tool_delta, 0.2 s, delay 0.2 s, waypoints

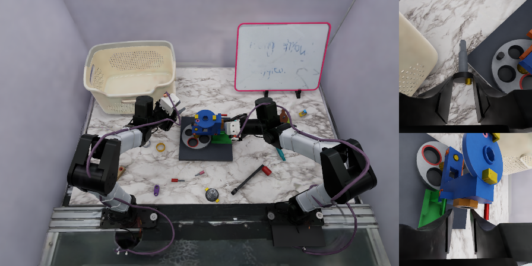R 110 811 495, -86 44 26, -11 -65 75, 29. L -109 847 559, 56 46 68, 73 12 -68, 34. Camera 940, 1 87 49, 100 -1 0

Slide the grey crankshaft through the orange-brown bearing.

R506504502499504496501 L497504499488496508466
